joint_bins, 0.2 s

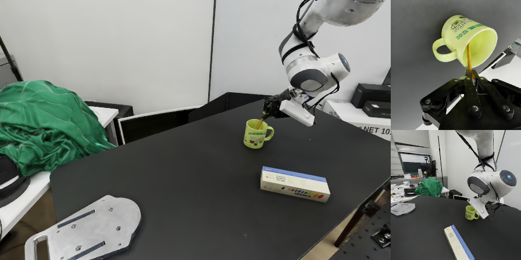R joints -22 51 -6 -98 94 154 -70, 635 -309 119, 59 12 -80, 50 72 48, 7. Camera 127 387 588, 68 -47 -56, -55 -83 2

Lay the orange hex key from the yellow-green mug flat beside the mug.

130 117 123 122 117 125 140 0
